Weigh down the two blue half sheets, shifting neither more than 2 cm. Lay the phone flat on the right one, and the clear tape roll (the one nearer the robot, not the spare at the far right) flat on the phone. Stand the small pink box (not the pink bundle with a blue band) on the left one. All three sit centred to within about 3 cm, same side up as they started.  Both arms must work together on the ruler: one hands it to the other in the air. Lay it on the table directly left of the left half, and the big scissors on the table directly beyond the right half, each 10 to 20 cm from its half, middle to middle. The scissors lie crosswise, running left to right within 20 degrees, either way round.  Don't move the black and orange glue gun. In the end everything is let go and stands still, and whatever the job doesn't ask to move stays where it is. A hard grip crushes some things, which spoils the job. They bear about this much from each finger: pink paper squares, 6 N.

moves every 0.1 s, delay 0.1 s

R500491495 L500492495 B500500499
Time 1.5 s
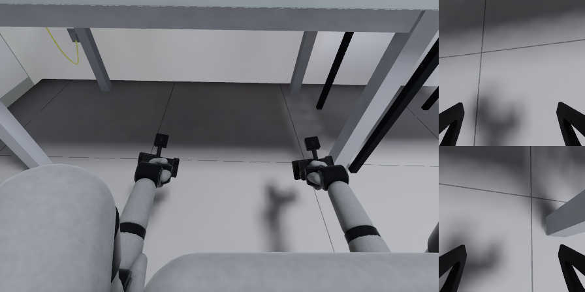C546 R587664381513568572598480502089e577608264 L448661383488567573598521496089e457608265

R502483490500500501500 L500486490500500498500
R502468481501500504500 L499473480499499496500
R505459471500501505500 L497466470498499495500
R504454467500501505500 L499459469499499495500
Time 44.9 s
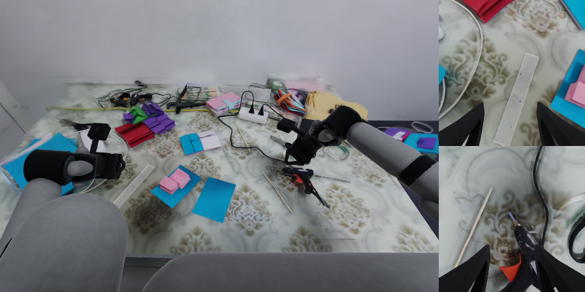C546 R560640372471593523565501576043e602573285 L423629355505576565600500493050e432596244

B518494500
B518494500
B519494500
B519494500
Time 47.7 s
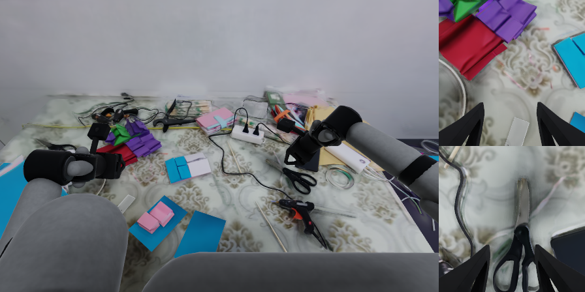C545 R558637373471593524566501575043e599570285 L422626358505576565600500491050e428594247

B514496500
B509497500
hold
hold
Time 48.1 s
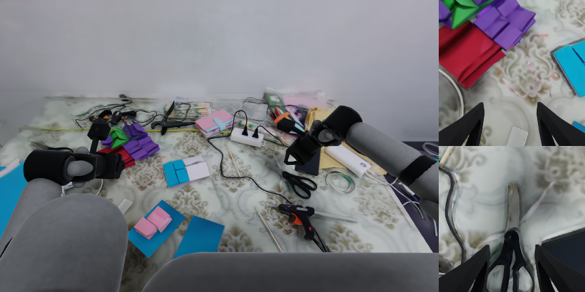C546 R561638368472593524567501574043e601571280 L424627355506576565599500490050e430595244

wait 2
R500502500498500498500
R500505500497501497500
R499512502496501494500
R499518502495501493500
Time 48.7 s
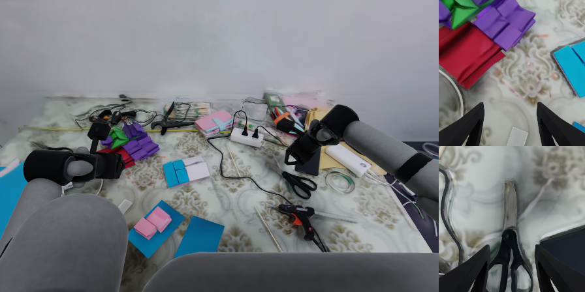C545 R559642372478595520567500574043e596571287 L421626356505576565600500492050e428594245

R497514501496501495500
R497508502
R498508502
R500510500
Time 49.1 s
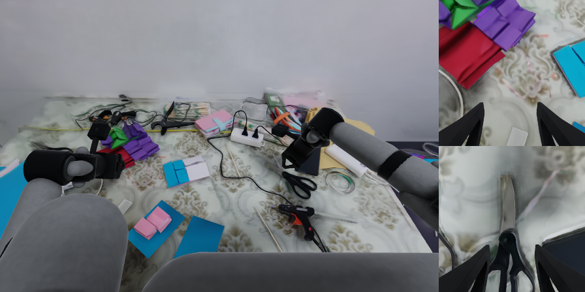C545 R558645373481597518569500573043e593571289 L421626356505576565600500492050e428594245

R498509500
R498510499
R498507498
R498507498
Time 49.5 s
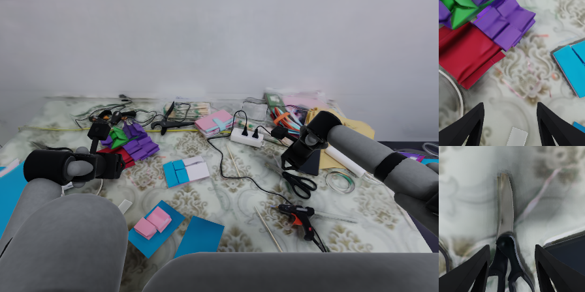C545 R558648373481597518568500573043e591572290 L421626356505576565600500492050e428594245

R498508499
R498509499
R498506498
R499503498
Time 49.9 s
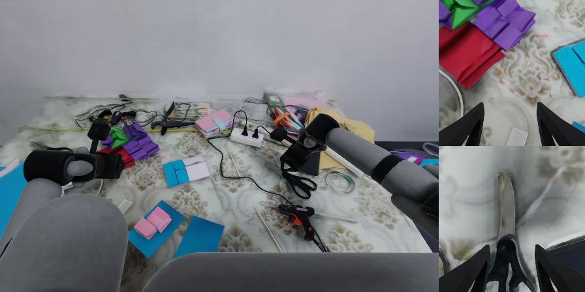C545 R558650373481597517568501573043e591573290 L421626356505576565600500492050e428594245

R499502499
hold
hold
hold
hold
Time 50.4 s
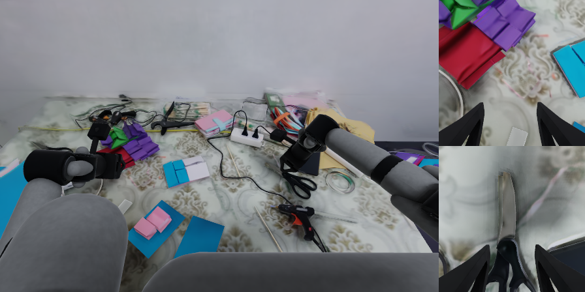C545 R558650373481597518568500573043e591573290 L421626356505576565600500492050e428594245

hold
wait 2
R498502499499500500500
R498505499
R498504499
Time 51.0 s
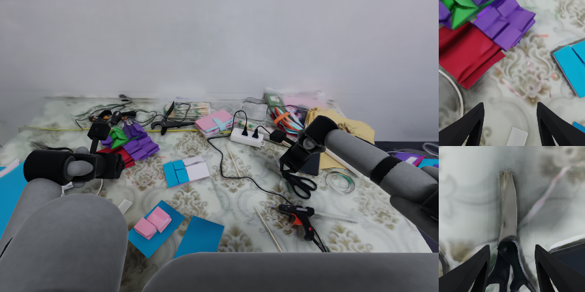C545 R557652372481597517568501573043e590574290 L421626356505576565600500492050e428594245

R498504500
R498505499
R498504499
R499505500
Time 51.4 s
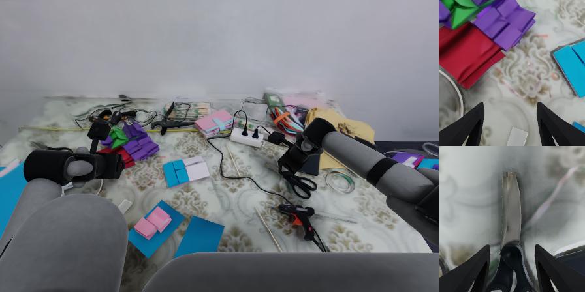C545 R556653372480597517568501574043e589575290 L421626356505576565600500492050e428594245

R500506501
R500505500
R500505500
R500505501
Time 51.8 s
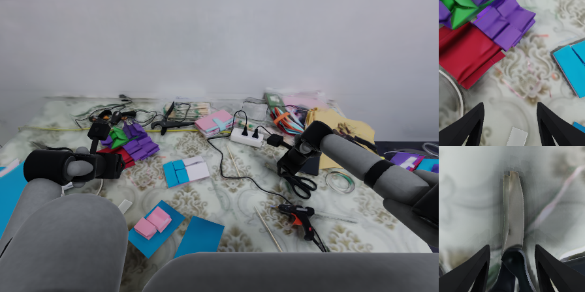C545 R556656372480597517568501574043e588576290 L421626356505576565600500492050e428594245

R500504501
R501504501
R501505501
R501504501
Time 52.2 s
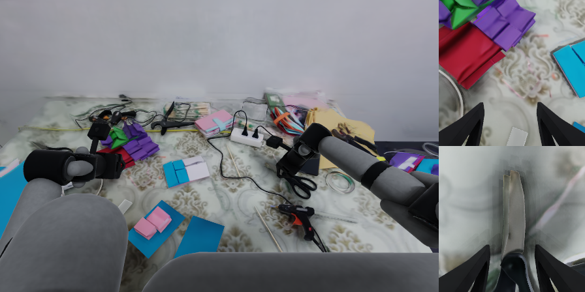C545 R556658372480597516567501574043e587576290 L421626356505576565600500492050e428594245

hold
hold
hold
R501499501
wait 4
R501499501499500500460
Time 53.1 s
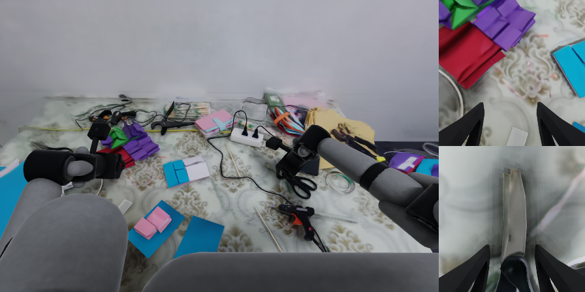C545 R556659372481597516568501574036e587577290 L421626356505576565600500492050e428594245

R500499500499500500460
R499498500500499500472
R498498500500499500475
R499498500500500500475
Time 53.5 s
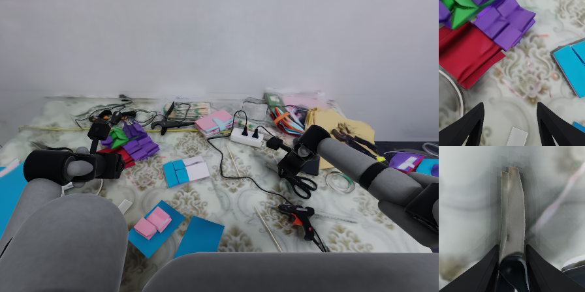C545 R556659372481597517568501573025e587576290 L421626356505576565600500492050e428594245

R499498500500500500475
R499490500
R500483501
R497468500500499500490
R498459498500498499490
R484467495500494500490
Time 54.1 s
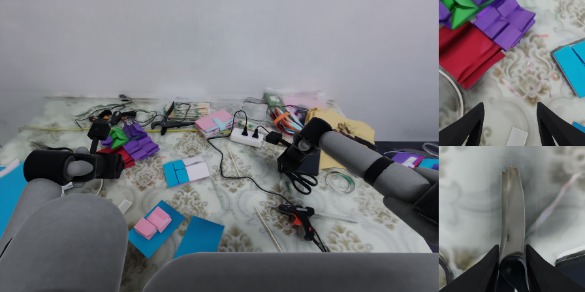C545 R553646373481597517565500576025e589573291 L421626356505576565600500492050e428594245

R474481492500491500490
R469492487498490500490
R468497487498490500490
R467496492500489500490
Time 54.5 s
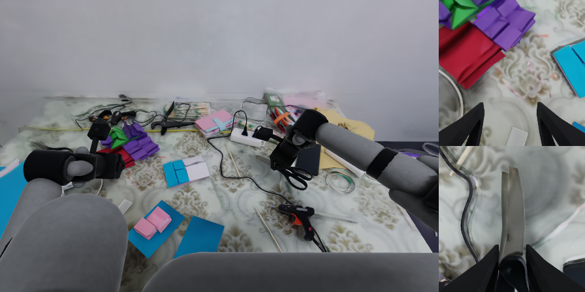C545 R542644367479597512554501584025e589570292 L421626356505576565600500492050e428594245

R462497492501488500490
R475497495501492501490
R475497495501492501490
R470499493500490500490
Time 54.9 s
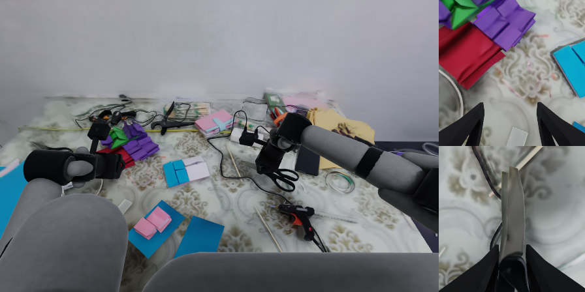C545 R531644364478597510543500590025e586570294 L421626356505576565600500492050e428594245

R463501489500488500490
R474499494500492501490
R478499496500493500490
R473500495500491499490
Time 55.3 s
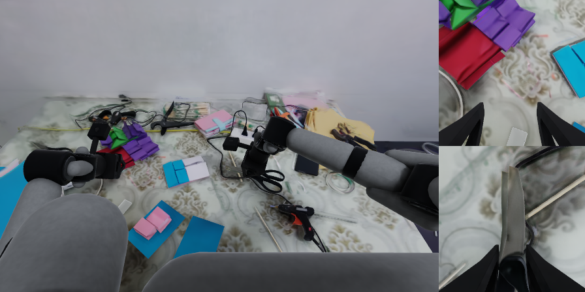C545 R520644361476597507531501595025e581569297 L421626356505576565600500492050e428594245

R465501490500488500490
R472499493500491501490
R477499496501493500490
R473501495501491499490
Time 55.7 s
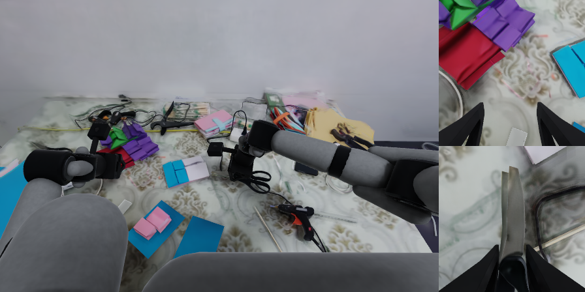C545 R509645358475597505520500598025e576569299 L421626356505576565600500492050e428594245

R466502490500488499490
R473498493500491501490
R476500496500493501490
R477506495500492499490
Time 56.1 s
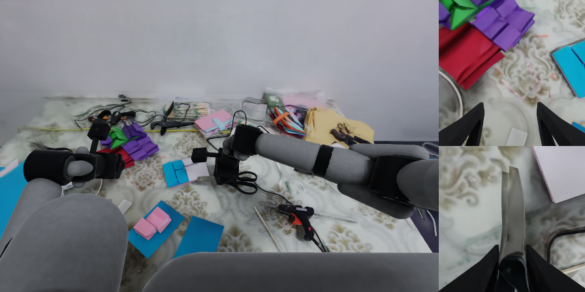C545 R498645355474597501507500600025e570569301 L421626356505576565600500492050e428594245

R475508492500491499490
R477502493500493501490
R490506498
R498513500
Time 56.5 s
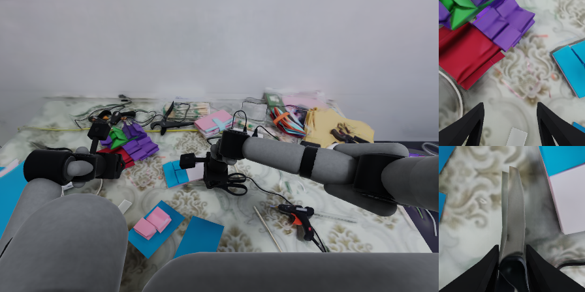C545 R490648353474597499497500600025e565570302 L421626356505576565600500492050e428594245

R500516499
R498513497499499500490
R496508499
R498506500
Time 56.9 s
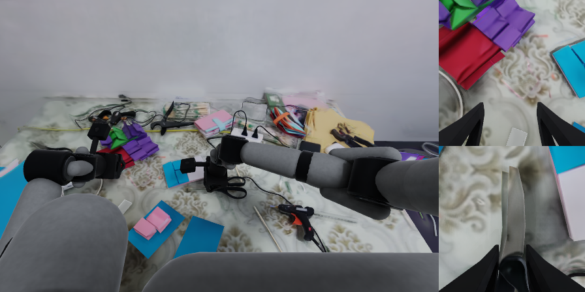C545 R490653352475597498497501600025e563571302 L421626356505576565600500492050e428594245

R499507499
R500508499
R500509500
R499507501
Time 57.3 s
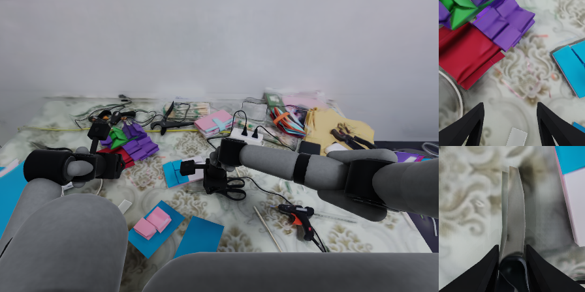C545 R490656352475597497496502600025e562572301 L421626356505576565600500492050e428594245

R499503501
hold
hold
hold
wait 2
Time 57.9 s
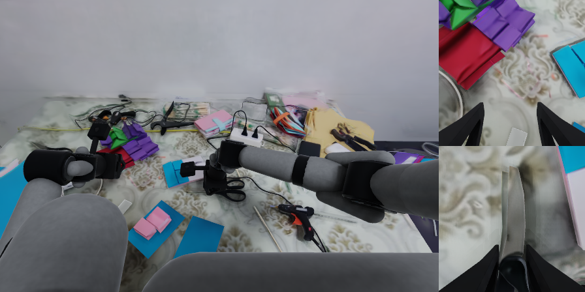C545 R490656352475597497497502600025e562573301 L421626356505576565600500492050e428594245

hold
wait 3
R492499498
R484499496
R479499493
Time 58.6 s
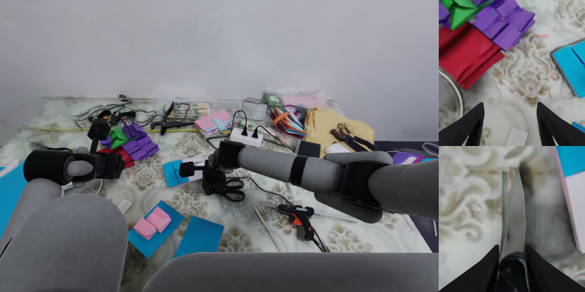C545 R487657352474597498497501600025e560573301 L421626356505576565600500492050e428594245

R482499494
R488501495
R491501495
R493501495
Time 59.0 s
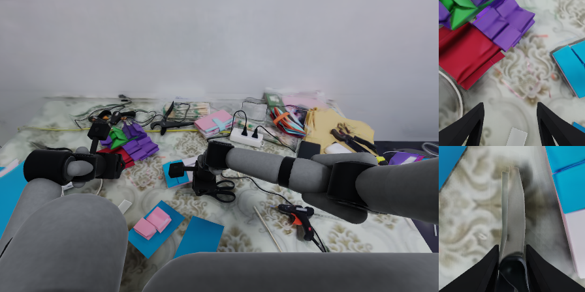C545 R481656350474596498497501600025e555574301 L421626356505576565600500492050e428594245

R494501496
R496504497
R497506496
R497507496
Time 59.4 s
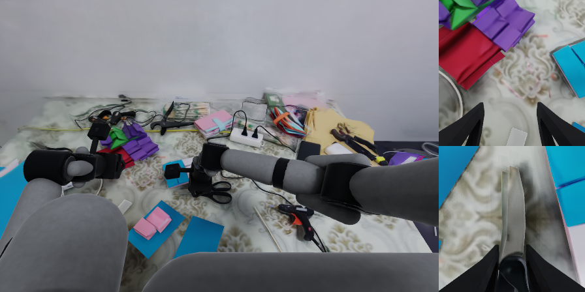C545 R478658350474597498497501600025e553574301 L421626356505576565600500492050e428594245

R498504497
R499501498
hold
hold
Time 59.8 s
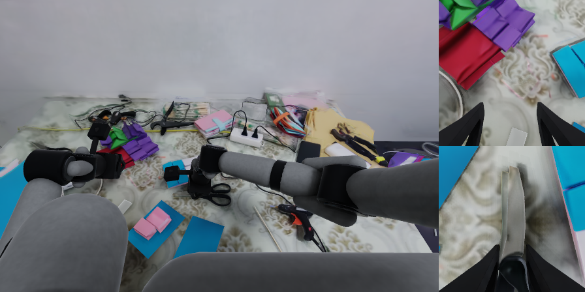C545 R478659349475597498497502600025e552575301 L421626356505576565600500492050e428594245

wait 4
R500499500501500500521
R500499500501500500521
R501499500500500500518
hold
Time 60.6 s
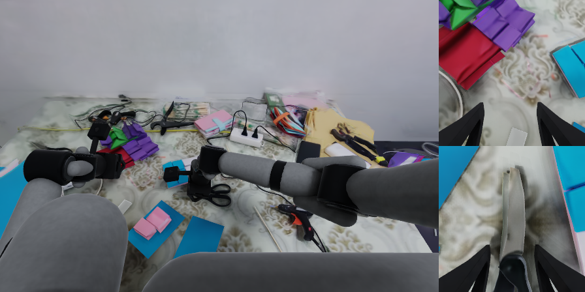C545 R478659349475597498497501600044e552575301 L421626356505576565600500492050e428594245

hold
hold
hold
R500491500
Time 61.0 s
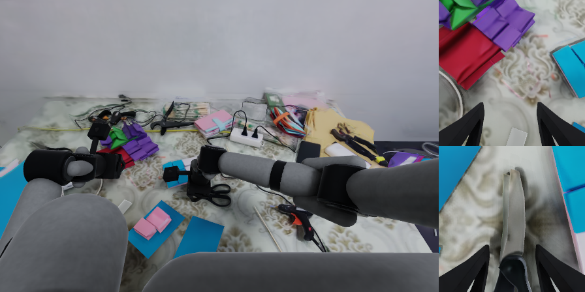C545 R478658349474597498497501600044e552575301 L421626356505576565600500492050e428594245

R500482500
R507467503501504500500
R516459504500508500500
R528471510500513501540
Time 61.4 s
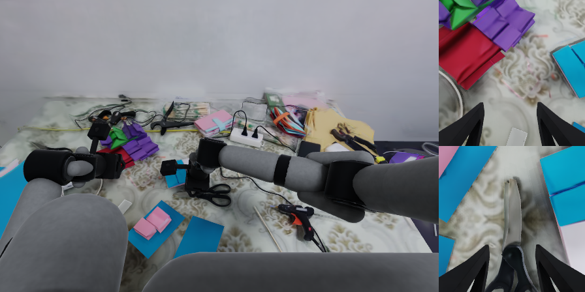C545 R479644349472596501503499600051e558573301 L421626356505576565600500492050e428594245

R537487514500518502540
R531500508500513500531
R529507502498513500511
R530503505499517502500
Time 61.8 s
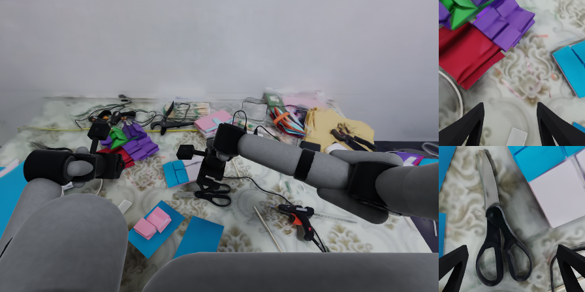C545 R490643353472596507521499598088e566574300 L421626356505576565600500492050e428594245

R522500506500512502500
R528505505499512501500
R531505505499517502500
R525503505499513501500
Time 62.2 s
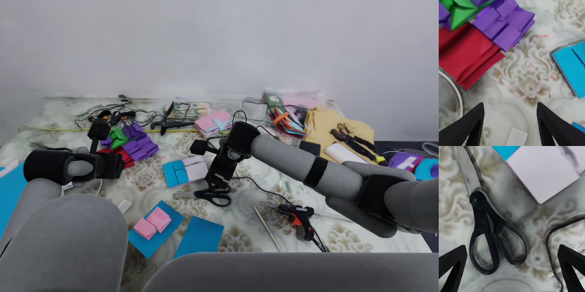C545 R500641358471594515541498591088e570579295 L421626356505576565600500492050e428594245

R525505502499512501500
R529503504499516502500
R523502505500513502500
R526506503499512501500
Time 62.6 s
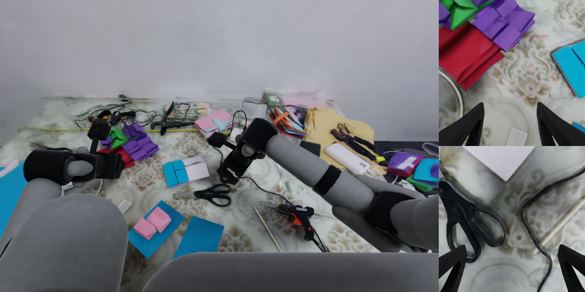C545 R511642361472594521558499581088e573586290 L421626356505576565600500492050e428594245

R528504503500516502500
R523502505500513501500
R523504502499512501500e503508490
R529504505500516502500e501511487
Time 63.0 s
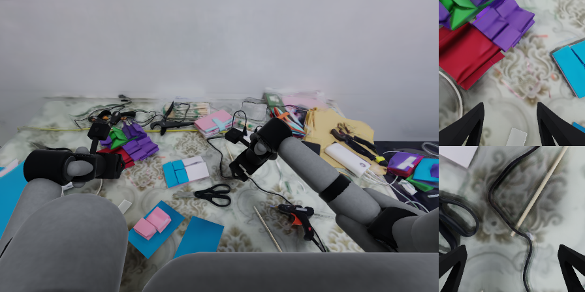C545 R519642363474593526571500571088e574590285 L421626356505576565600500492050e428594245

R525502506501512501500
R522504502500511501500
R525503504500515502500
R523502505500513501500
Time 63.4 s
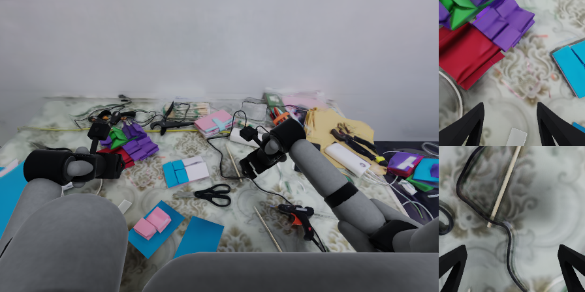C545 R532642368480592534584499554088e573594281 L421626356505576565600500492050e428594245

R519501504500512502500
R524500506501516502500
R524501506501513501500
R519503504500512501500
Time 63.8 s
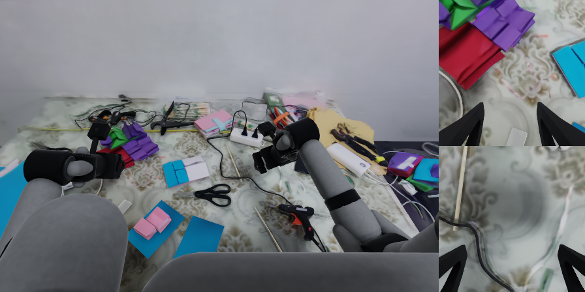C545 R542642371485591539593499538088e570598278 L421626356505576565600500492050e428594245

R524501507501515502500
R524500506501512500500
R521503504501512500500
R525503507501516502500
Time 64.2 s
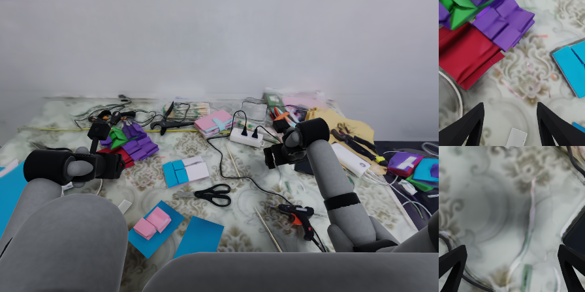C545 R550642374491590543598500521088e565600277 L421626356505576565600500492050e428594245

R523502505501513501500e492501501
R520502506501512500500e492500503
R524503508501515501500
R523502507501513501500
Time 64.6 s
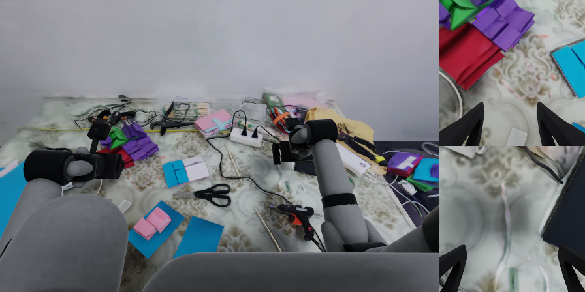C545 R562642377501589546600500499088e560600278 L421626356505576565600500492050e428594245

R519502506501512501500
R525501509502515501500
R523501506501512500500
R520500509502512500500
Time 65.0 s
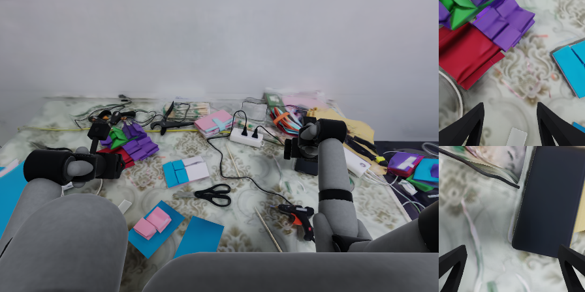C545 R573643379509588547598500481088e554599281 L421626356505576565600500492050e428594245

R522500512502514500500
R522500509501512499500e480489515
R511505510501506500500e484490513
R500510512502503503500
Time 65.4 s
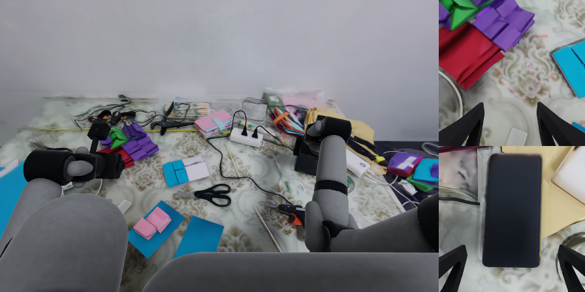C545 R581643383518586547594498466088e550596286 L421626356505576565600500492050e428594245

R502511510
R506509507500502500500
R505506507
R503504506500502500500
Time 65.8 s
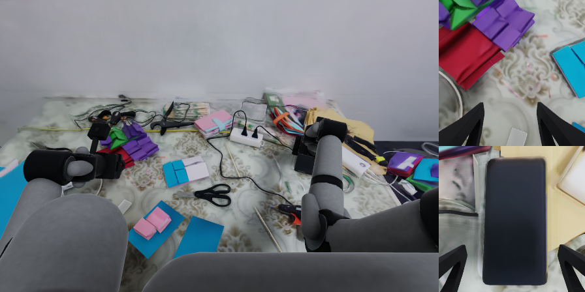C545 R583648386518586547593500464088e548594289 L421626356505576565600500492050e428594245

R501504505e493493507
R501504504e493493506
R497506505
R498506505
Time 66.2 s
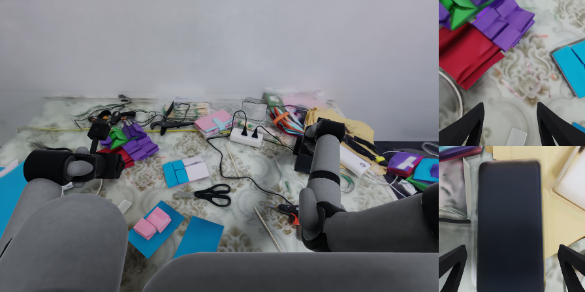C545 R584650387520586546593499462088e547592291 L421626356505576565600500492050e428594245

R499503503
R499500502
R499500502
hold
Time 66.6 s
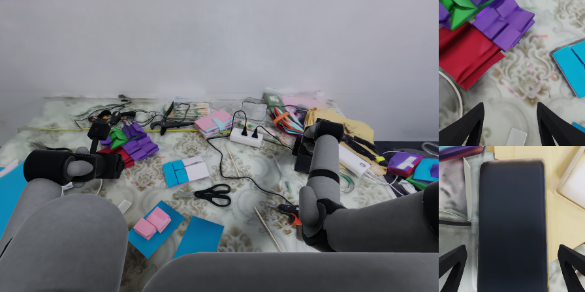C545 R584651388520586546593499462088e547591292 L421626356505576565600500492050e428594245

hold
hold
hold
R499502500
R499505500
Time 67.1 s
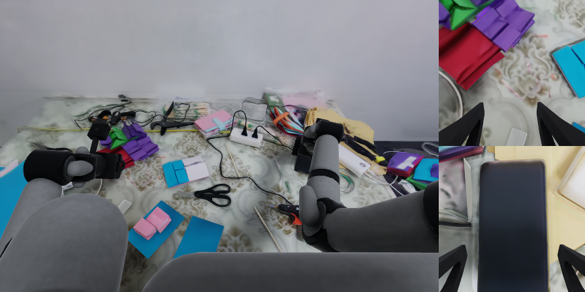C545 R584651388520586547593499462088e547591292 L421626356505576565600500492050e428594245

R500506499
R500506499
R500506500500499501500
R500505499
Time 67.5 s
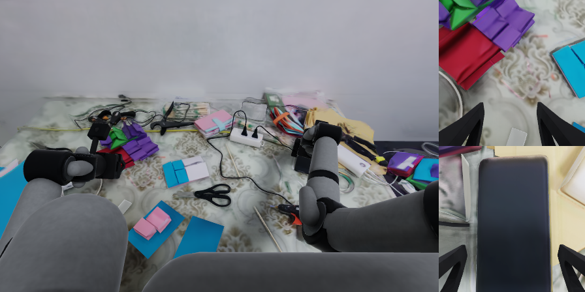C545 R583654388518587546593500463088e548591292 L421626356505576565600500492050e428594245

R501504502
R503505503
R502504502e498494505
R502503502e497494505
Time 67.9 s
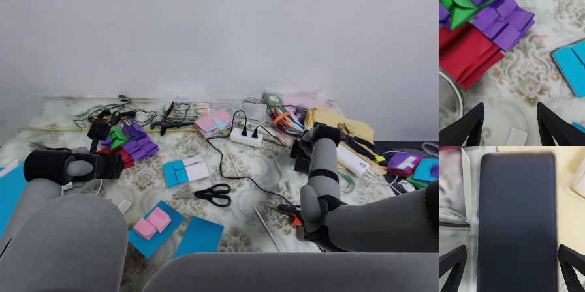C545 R584656389518586547593501463088e548590293 L421626356505576565600500492050e428594245

R501506502
R498504504
R500504502
R502504502
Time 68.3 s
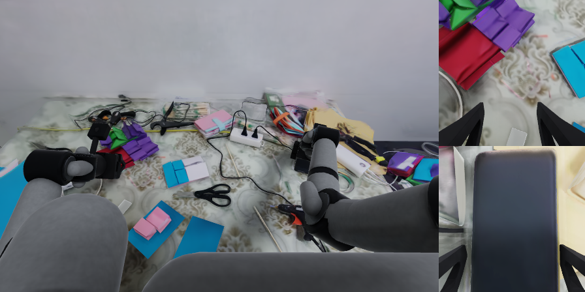C545 R584658390518587547593501463088e548588295 L421626356505576565600500492050e428594245

R500500500
R500500500
hold
hold
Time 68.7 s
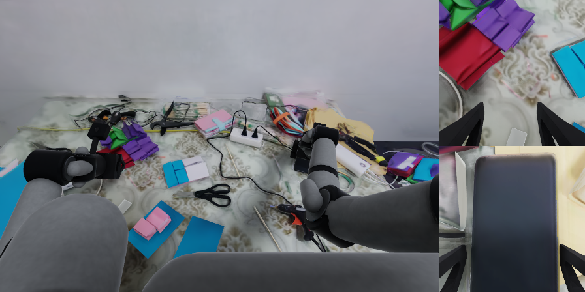C545 R584658391518586547593501463088e549587296 L421626356505576565600500492050e428594245

hold
hold
R501502498
R502503498
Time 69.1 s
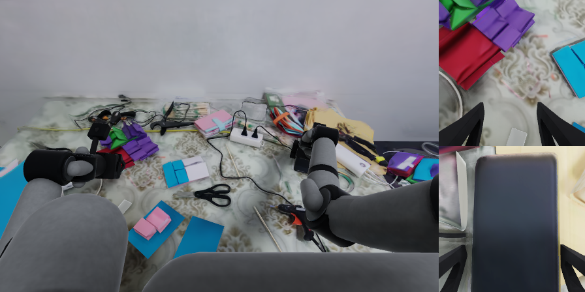C545 R584658391518586547593501463088e549587296 L421626356505576565600500492050e428594245

R502503498
R502502498
R502502498500500500466
R502502498500500500466
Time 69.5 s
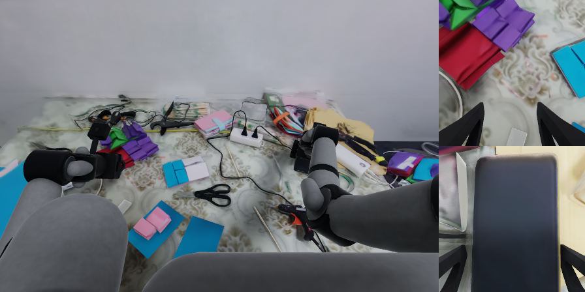C545 R585658391518586547593501463082e549587296 L421626356505576565600500492050e428594245

R500502499500500500473
R500502498500500500473
R500502498500500500473
R500494499
R500487498
R500470499
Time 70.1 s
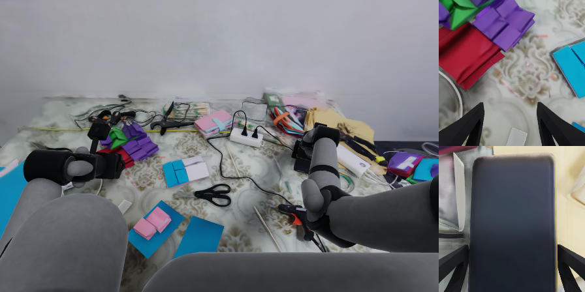C545 R586656389517587545593501462082e548588295 L421626356505576565600500492050e428594245

R500454503
R488449499502496498490
R476457487502492499490
R471482476500490500490
